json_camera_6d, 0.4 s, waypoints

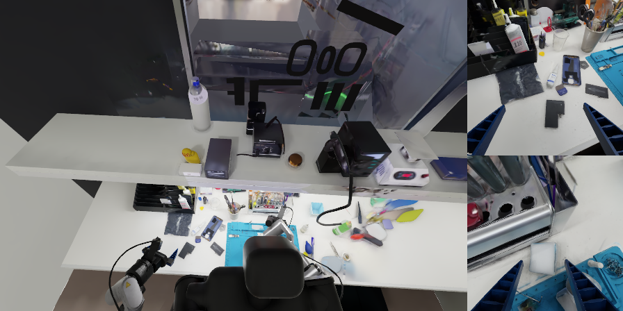R 291 428 1294, 25 11 96, 90 33 -27, 57. L -338 467 1004, 31 -20 93, 93 27 -25, 101. Camera 1303, 1 -64 -77
{"right": {"position": [0.291, 0.428, 1.294], "rotation": [0.349, -0.937, 0.013, 0.903, 0.332, -0.271], "gripper": 0.057}, "left": {"position": [-0.338, 0.467, 1.004], "rotation": [0.202, -0.941, -0.271, 0.931, 0.271, -0.247], "gripper": 0.101}}

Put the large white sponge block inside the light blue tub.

{"right": {"position": [0.295, 0.432, 1.311], "rotation": [0.349, -0.937, 0.012, 0.903, 0.332, -0.273], "gripper": 0.058}, "left": {"position": [-0.338, 0.467, 1.004], "rotation": [0.202, -0.941, -0.271, 0.931, 0.271, -0.247], "gripper": 0.101}}
